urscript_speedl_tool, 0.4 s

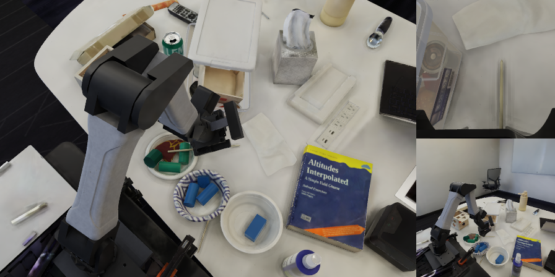R -7 796 401, 39 87 30, 21 23 -95, 51. Camera 836, 1 89 46, 100 -1 0

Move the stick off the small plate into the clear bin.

speedl(in_tool([-0.001, 0.000, 0.001, 0.00, -0.01, -0.01]), a=5)
rq_move(82)
